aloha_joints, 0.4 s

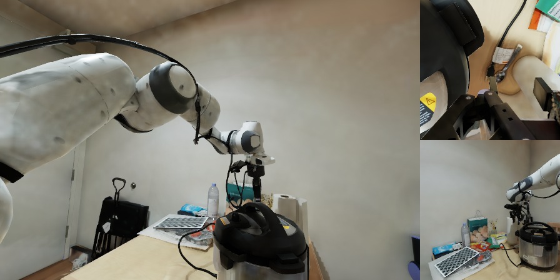R joints -2 45 -20 -69 14 121 64, 764 -223 282, 16 -9 -98, 98 10 15, 48. Camera -28 -304 484, 92 38 7, 38 -93 4
[-0.038, 0.783, -0.357, -1.197, 0.251, 2.106, 1.109, 0.54]

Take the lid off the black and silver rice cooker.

[-0.134, 0.478, -0.280, -1.524, 0.190, 2.125, 0.326, 0.62]
